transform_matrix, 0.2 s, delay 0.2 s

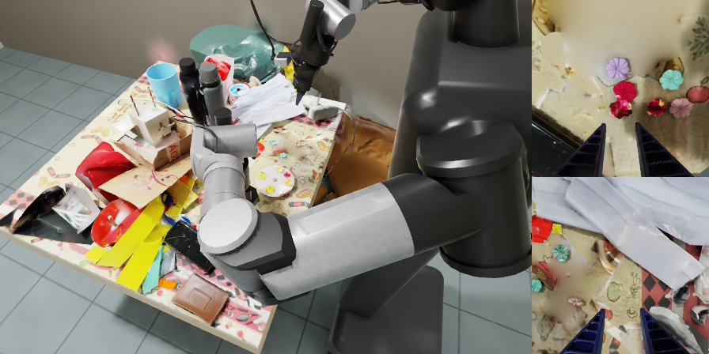R 340 -292 127, 27 0 -96, 1 -100 0, 34. L 366 144 43, 0 0 -100, -82 -57 0, 29. Camera 144 491 746, 23 -57 -79, -93 -36 -1
right matrix: 0.964 0.006 0.265 0.340 0.006 -1.000 0.000 -0.292 0.265 0.002 -0.964 0.127; gripper: 0.034
left matrix: 0.572 -0.820 -0.001 0.366 -0.820 -0.572 0.003 0.144 -0.004 -0.001 -1.000 0.043; gripper: 0.029

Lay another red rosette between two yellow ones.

right matrix: 0.964 0.006 0.265 0.340 0.007 -1.000 0.000 -0.292 0.265 0.001 -0.964 0.127
left matrix: 0.575 -0.818 -0.002 0.366 -0.818 -0.575 0.001 0.144 -0.002 0.001 -1.000 0.018
